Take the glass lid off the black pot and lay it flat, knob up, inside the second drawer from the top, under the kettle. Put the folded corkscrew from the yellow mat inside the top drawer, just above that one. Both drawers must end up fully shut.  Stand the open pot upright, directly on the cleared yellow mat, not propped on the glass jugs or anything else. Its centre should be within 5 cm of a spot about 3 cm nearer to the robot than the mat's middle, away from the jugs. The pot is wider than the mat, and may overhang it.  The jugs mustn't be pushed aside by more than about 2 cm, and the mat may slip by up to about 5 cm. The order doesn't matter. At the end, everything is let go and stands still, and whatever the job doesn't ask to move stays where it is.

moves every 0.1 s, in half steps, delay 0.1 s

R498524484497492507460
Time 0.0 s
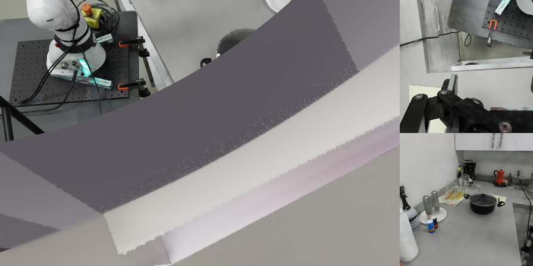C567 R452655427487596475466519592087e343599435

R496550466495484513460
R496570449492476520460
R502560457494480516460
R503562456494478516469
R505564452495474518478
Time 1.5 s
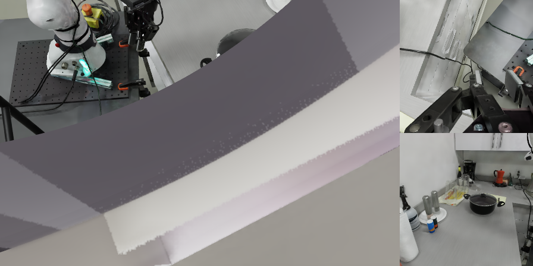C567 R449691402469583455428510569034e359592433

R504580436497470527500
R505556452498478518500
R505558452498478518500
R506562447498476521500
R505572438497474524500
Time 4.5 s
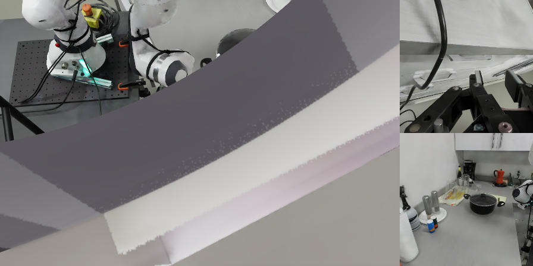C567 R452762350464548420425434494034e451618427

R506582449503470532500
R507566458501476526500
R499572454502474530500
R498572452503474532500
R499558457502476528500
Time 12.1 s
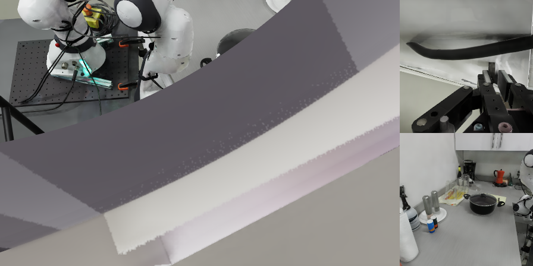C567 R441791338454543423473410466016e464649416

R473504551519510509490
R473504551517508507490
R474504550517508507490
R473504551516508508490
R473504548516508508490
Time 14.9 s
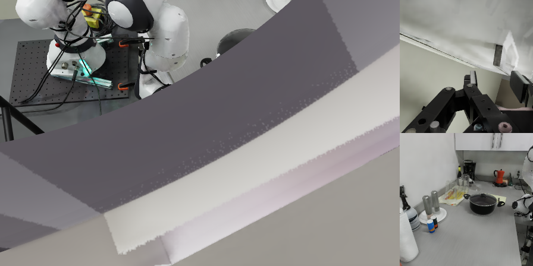C567 R436791347445549432475413457046e461643412

R556478507497514482500
R575470513497522475500
R565468515497522465500
R546468516497522458500
R522472517495524452500
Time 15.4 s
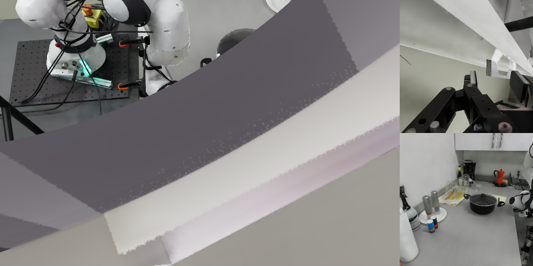C567 R447786347447554435460416462046e459637413

R505474518495526447500
R502474516492526447500
R503474515491526445500
R506472515489528446500
R509472516489530446500
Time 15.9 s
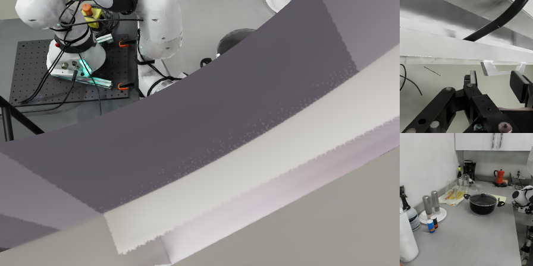C567 R449781349456565438433430474046e454628413

R509472516490530448500
R510472515489530449500
R510474515489532449500
R510474515489532449500
R512474514489532449500
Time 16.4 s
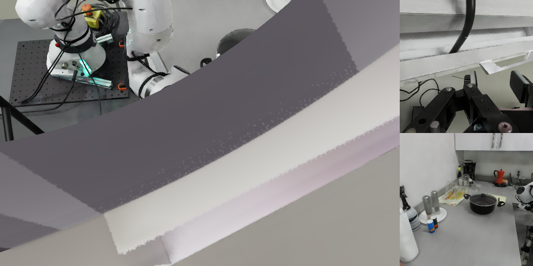C567 R450776350465572440413451493046e449620413

R512474514487532450500
R515476514487534450500
R516478513487534450500
R518482512490534451500
R520486511490534451500
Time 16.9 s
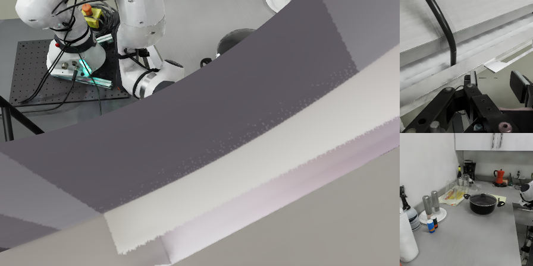C567 R452772351474575439404477513046e445615414

R520492508493536451500
R522498507493538451500
R525504504495538452500
R526510502495538452500
R528516498498538452500
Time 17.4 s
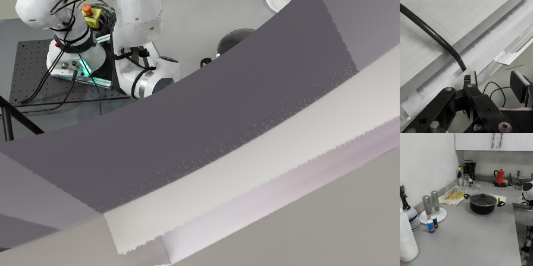C567 R455771352482577439406505534046e444614414

R531522495498538452500
R534530493500540451500
R537538493501540453500
R539548492504540453500
R539556489505540455500
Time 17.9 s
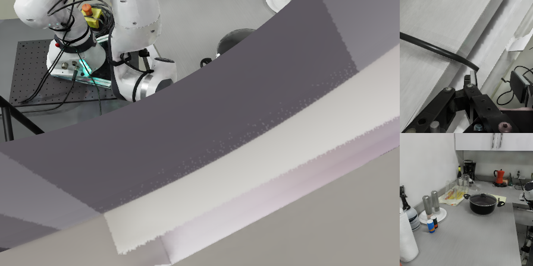C567 R460773351489579439421530553046e443615410

R541564488507540454500
R542570487507540454500
R542574487508538455500
R544576489509538457500
R539574489509534461500
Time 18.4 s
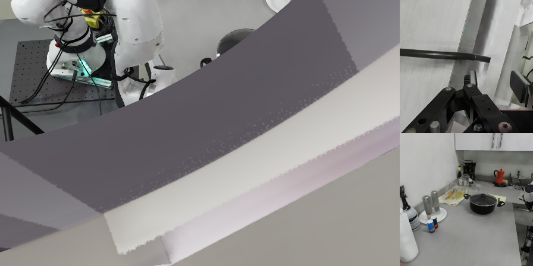C567 R466781348497581441444547568046e444621404

R537570491510532466500
R524554500508522477500
R514540510508514487500
R505528518505508494500
R502522523506506498500
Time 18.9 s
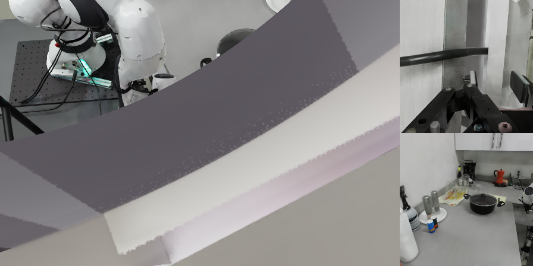C567 R468787348500583444458551575046e445626399

R497518524504506499500
R492516527506506501500
R487514534505506504500
R485512538505506507500
R481508545505504511500
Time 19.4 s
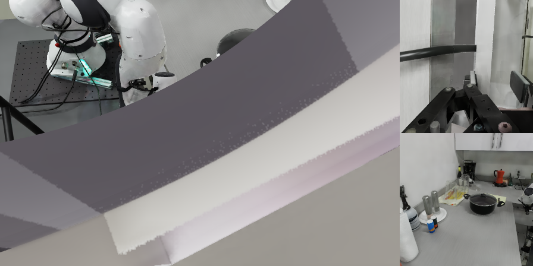C567 R467788351498583444458550576046e445626400

R473508556506502513500
R463506573509502516500
R455506588511502519500
R447504601512502521500
R443504606513500522500
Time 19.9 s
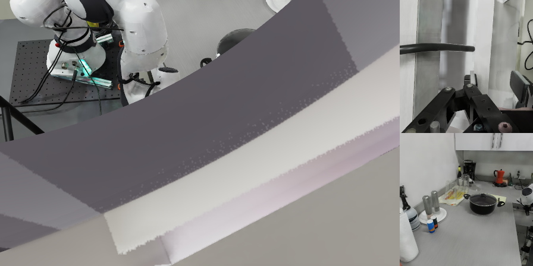C567 R464788358490583446455545577046e447624403

R441504608512502521500
R442504605511504519500
R444506598509508516500
R447506589506510513500
R456506573504510509500
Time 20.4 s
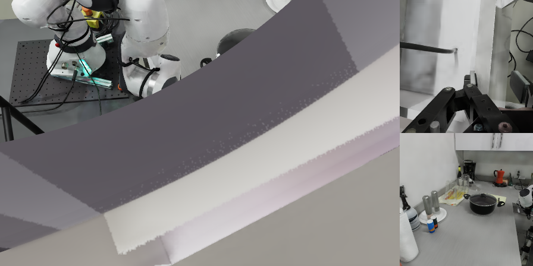C567 R456787372481584449452537579046e448622408

R462506561503508508500
R465506551502508506500
R470506544501508504500
R473504538501508502500
R477504536501508502500
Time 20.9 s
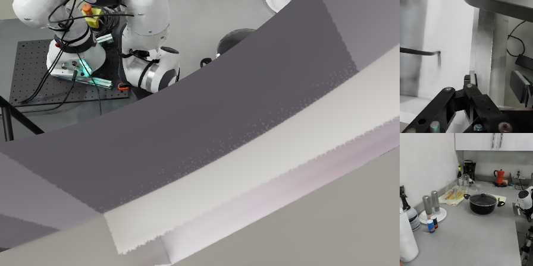C567 R452787379478584450452535580046e448621411

R475504535501508502500
R477506536500508500500
R475506537500508500500
R477506536500510500500
R478506531500510500500
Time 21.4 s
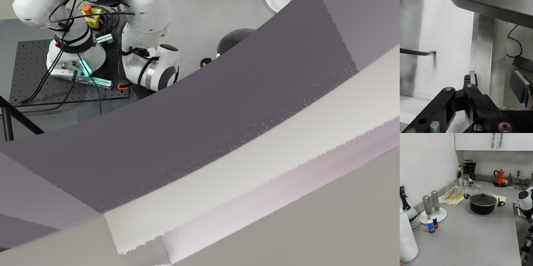C567 R451787382477584450451535580046e448620412

R480506527500510500500
R482506523500508500500
R483506522500508500500
R484506519500508500500
R486506515500506500500
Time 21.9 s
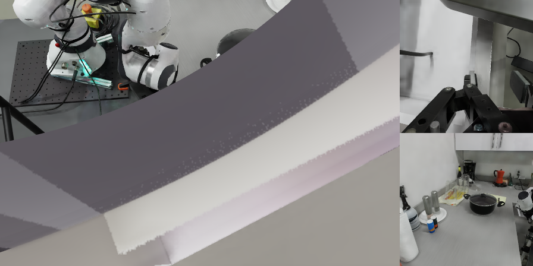C567 R450787384476583450452535581046e449620412

R488506514502506499500
R488504511
R490504510
R493504507
R498504504
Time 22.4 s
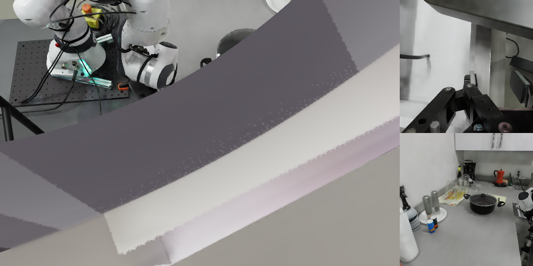C567 R448787385475583451454535582046e449620413

R501504502
R503504500
R503504500
R507476495500502500508
R509448491499504498508
R524406483499512496506
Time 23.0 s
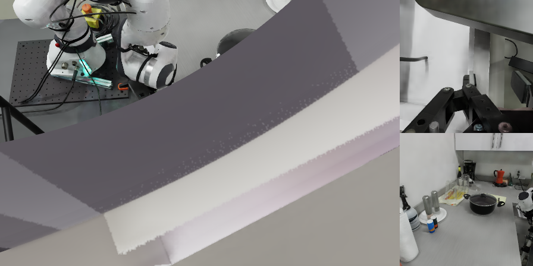C567 R447787386474584452457535583054e447618413

R548370471500516493500
R568344462502520489500
R553372465500512490500
R551370464500516490500
R548368464501522492500
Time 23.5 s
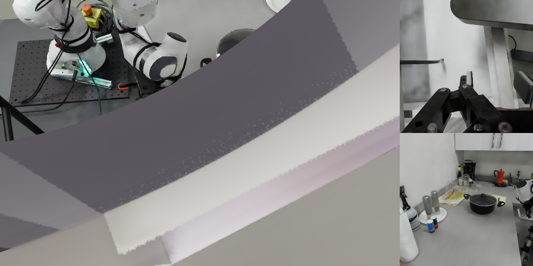C567 R456768383472586457472536589054e435605417

R558358461501528492500
R570348458502532489500
R578346455501534487500
R586360459501538484500
R590378461501538484500
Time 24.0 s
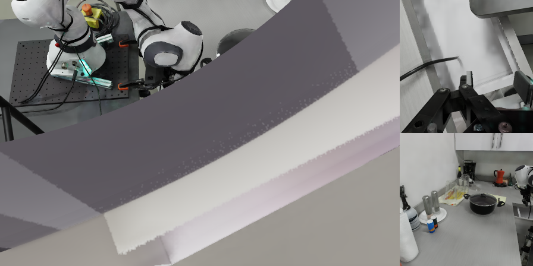C567 R469746379470589467500535594054e422595422

R595406467504538485500
R595428472504538485500
R573452475503526490500
R576468476503528490500
R585480479505534489500
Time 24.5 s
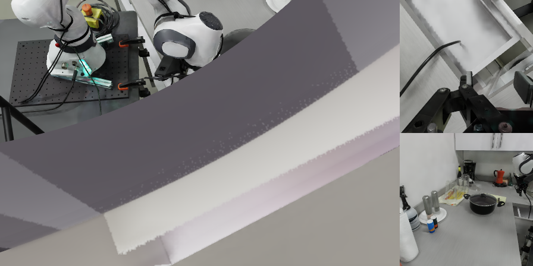C567 R483733377473593476527531591054e419593424

R571488479504528492500
R579496481503532490500
R588500482504536488500
R574500484503528490500
R582504484502530489500
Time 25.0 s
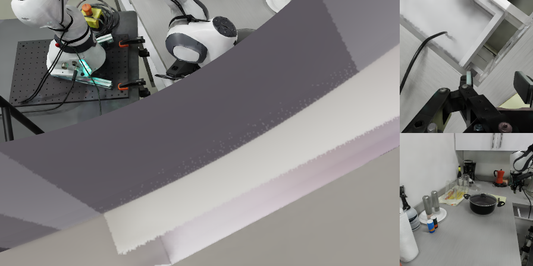C567 R496733376477596485548524584054e424596422

R590510485504534488500
R578508486502528489500
R588514486504530488500
R594520487504534485500
R587518488502528486500
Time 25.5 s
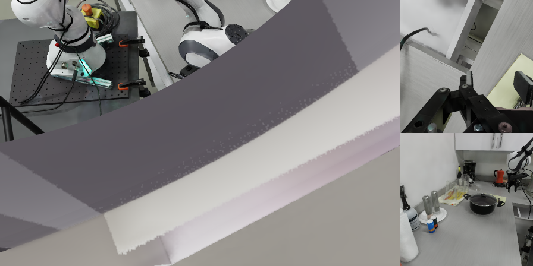C567 R508737377482598492566518573054e431601419

R591524487501530484500
R598530490503532483500
R591526490501528484500
R586526490502526486500
R581524489501524487500
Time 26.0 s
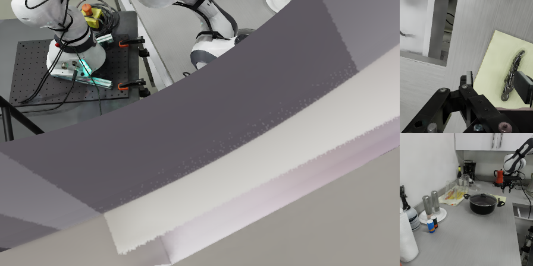C567 R520743377490599497581510558054e437607416

R576520490501520487500
R566516490500516490500
R559512490500514490500
R552508490500510493500
R547504491500508493500
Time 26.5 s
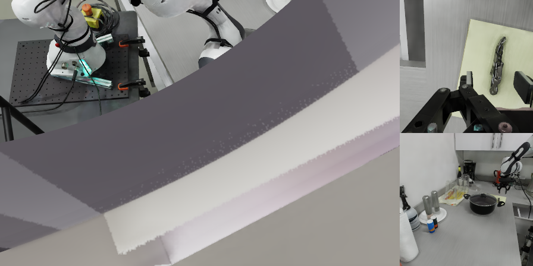C567 R528748378495600500588504548054e442612414

R545502490500508493500
R542500490500506493500
R540500491498506494500
R539500489498506494500
R535498490499504496500
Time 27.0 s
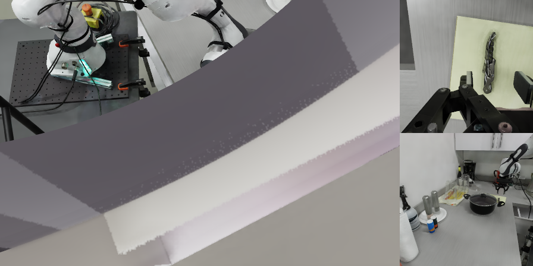C567 R532749378498600501590502543054e444614413

R529496489
R526492489
R524490488
R522490489
R517492490
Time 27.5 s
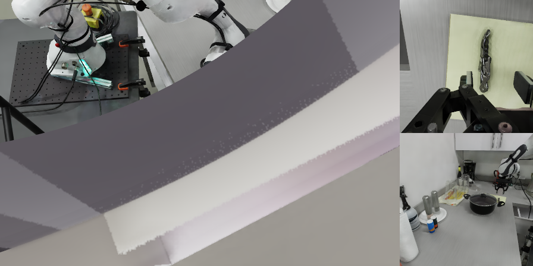C567 R534749378499600501591500542054e445616413

R511496495
R503498498
hold
R496500501
R494500499
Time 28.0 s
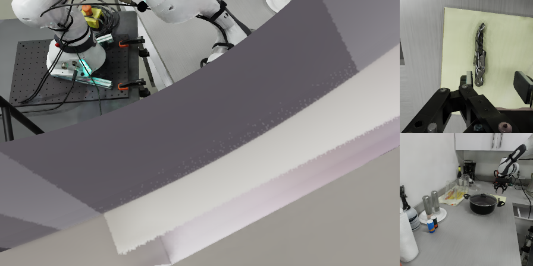C567 R536749377500600500591500542054e446616413

R494498499
R497498500
hold
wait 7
R493526497500494500500
R490554497500492500500
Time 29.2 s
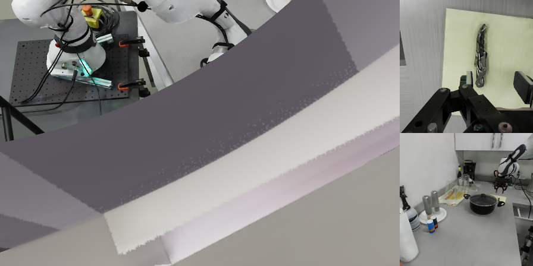C567 R536749377499600501590500543054e446617413

R488574496499492498500
R492582496499494498500
R498564497498496497500
R502554496
R507544495497496495500
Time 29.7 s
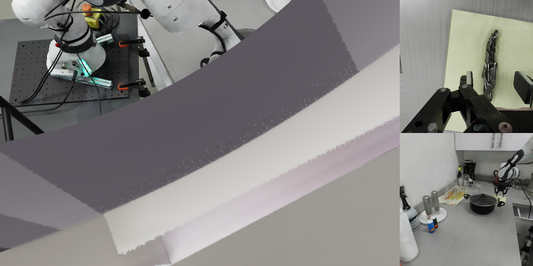C567 R533761377498600501589502546054e449621411

R508536494497496495500
R508534494
R510532493
R510530493
R510526493
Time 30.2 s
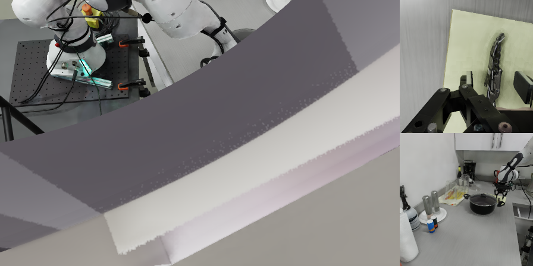C567 R532766377498600501588501547054e451624411

R511526495
R511526495
R511526495
R510522493
R510516493
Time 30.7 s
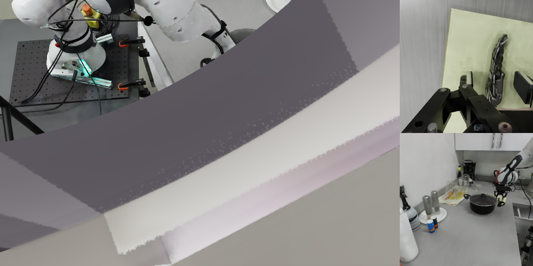C567 R532769377498600501588501547054e452626410

R510512493
R511508495
R511508495
R508508497
R503506498
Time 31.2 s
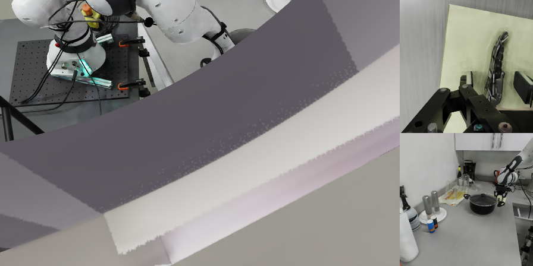C567 R533770377499600500588501548054e452627410

R502504499
hold
hold
hold
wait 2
R498498501501502502460
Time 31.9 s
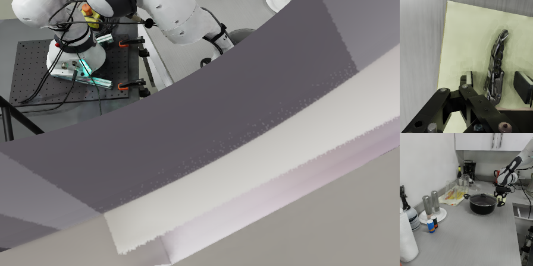C567 R534770376500600500588500548054e453628410

R498498501501502502460
R498498501501502502460
R498500501501502502460
R498500501501502502468
R498500501501500502478
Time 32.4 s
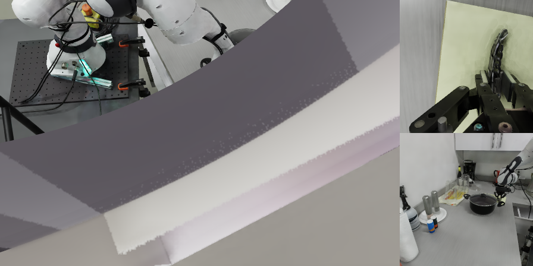C567 R534770376500600500588500548016e453628410

R498500501501500502484
R498500501501500502484
R498500501500500500484
hold
hold
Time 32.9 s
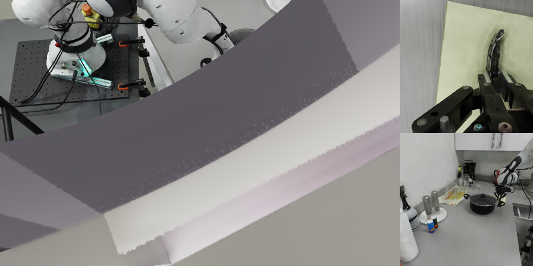C567 R534770376499600500588501548016e452627410

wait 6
R500484500
R500470500
R500446500
R498422501
R495430503
R490446507
R485468510
R485482510
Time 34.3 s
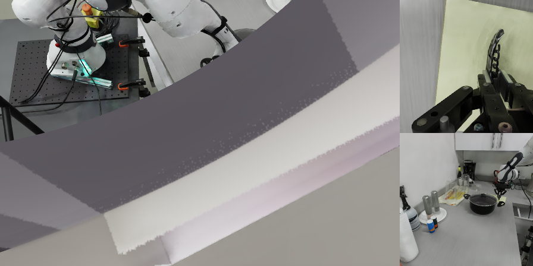C567 R536762375501600499588500548016e450623411

R485488510
R490488507
R493488505
R497490502
R500496500
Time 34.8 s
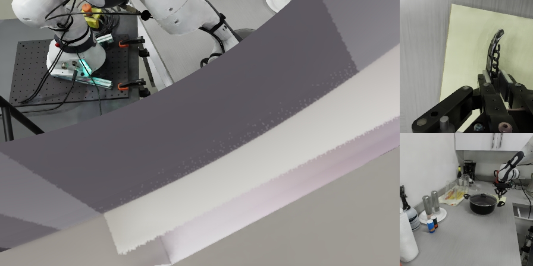C567 R534760376500600499588501548016e449621411

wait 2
R503504500
R503504500
R503504500
R503502500
R503504500
R503504500
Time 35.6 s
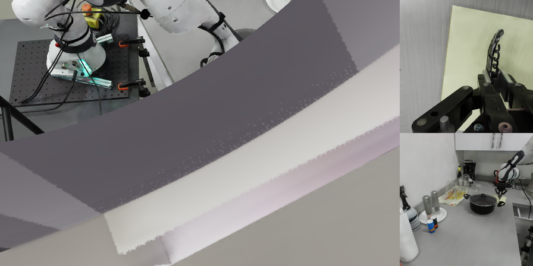C567 R533760377500600500588500547016e447618412

hold
hold
R502502499
R502502499
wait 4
R503500498
R482466505500500497490
R460432513500500493490
R429402524500502490490
R403380532498502487490
R380372541498502487490
R399402537497500490490
R392404542497500490490
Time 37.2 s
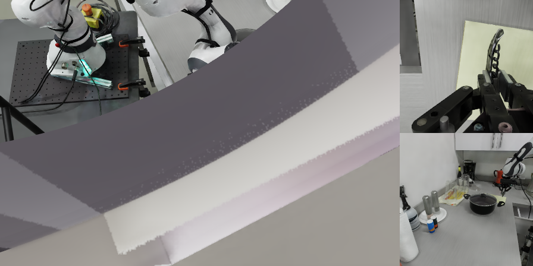C567 R522744380505600500589495545016e436606416

R388406542498500487490
R376400546498500484490
R374406540498502484490
R377416538498502484490
R382428534498502484490
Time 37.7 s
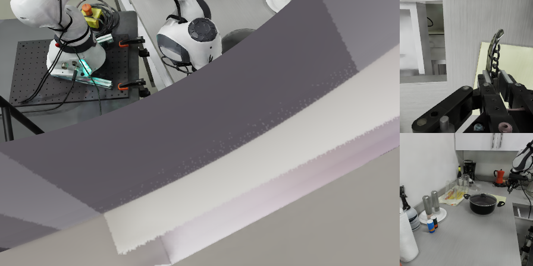C567 R505729386513599501589488544016e417593425

R411448526499500488490
R412470521501500487490
R408488516505500487490
R399502513508502484490
R406528503510502486490
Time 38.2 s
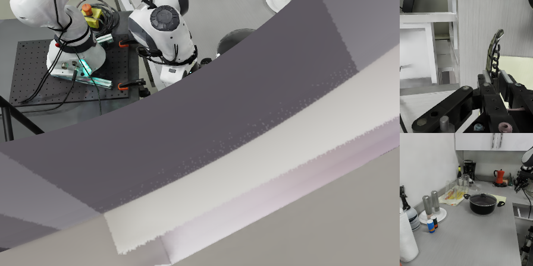C567 R490725390520598505589480541016e403587432

R423548498512500486490
R436566496514500488490
R459554494508498494490
R470564485506500498490
R476574480504502499490
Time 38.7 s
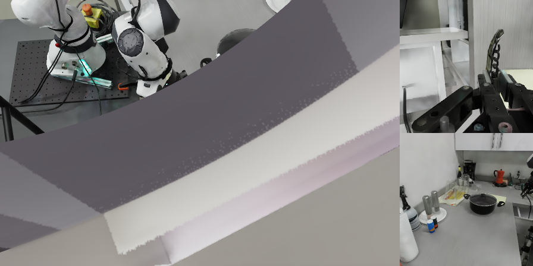C567 R478734390526595515588470538016e404588430

R479588473507504500490
R483572473
R485578464502504503490
R485582462502508506490
R483588458502510506490
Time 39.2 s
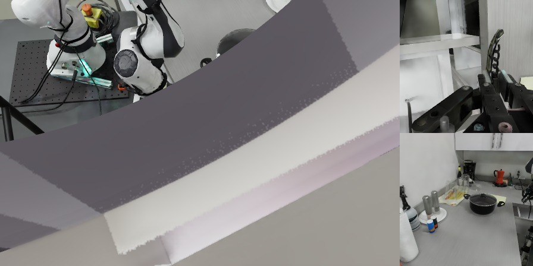C567 R475747388527594520589467533016e415592423

R480596451501512509490
R479600446500514510490
R480594448498514511490
R482594447495516513490
R482596444493518515490
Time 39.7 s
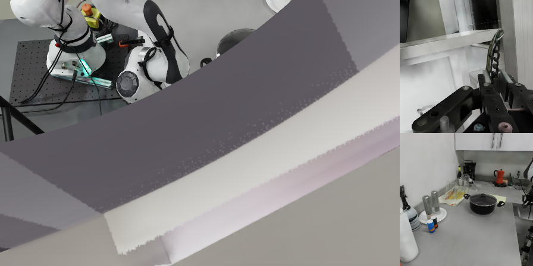C567 R471762382525595520593471524016e428601414

R487582450492516513490
R486586449493518515490
R486588446492520516490
R487572450492518516490
R486576449490520517490
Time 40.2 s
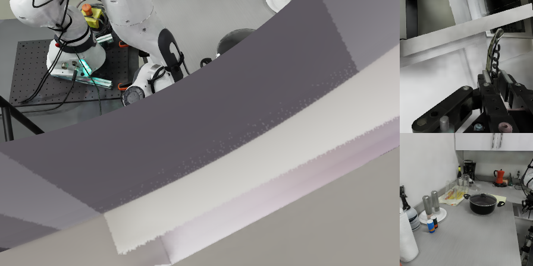C567 R469777375519597516596478515016e438612408

R486580446491524519490
R489566454492520516490
R487572450490522517490
R484578446489524520490
R485564452490520517490
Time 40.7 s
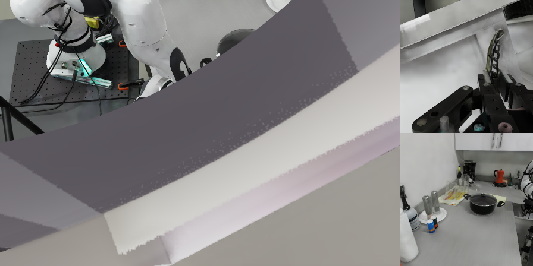C567 R468789369513598512599486504016e446624403

R484572450490520517490
R484578450488520518490
R484580450488518518490
R485578452488516518490
R487558460490512514490
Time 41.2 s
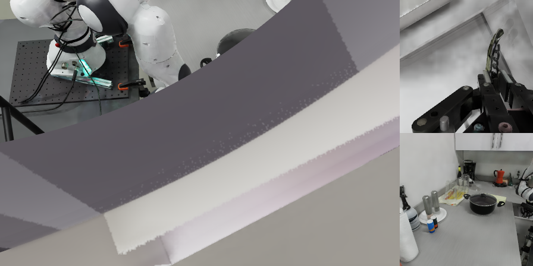C567 R467802364507599509600493493016e452636401

R489550464490510514490
R490540465491508511490
R492532469490506510490
R492528471491506509490
R493524476491504509490
